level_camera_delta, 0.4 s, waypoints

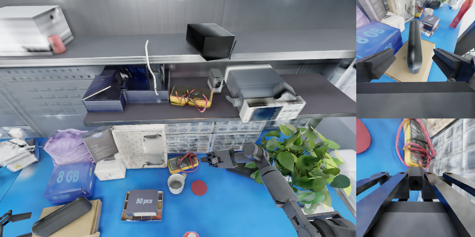R 144 855 540, -59 70 40, -23 -63 74, 0. L -581 760 187, 69 58 43, 57 -6 -82, 74. Base. Camera 926, 0 70 72, 100 1 0

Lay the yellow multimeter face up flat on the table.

R500500500500500500500 L490429493 B500500500
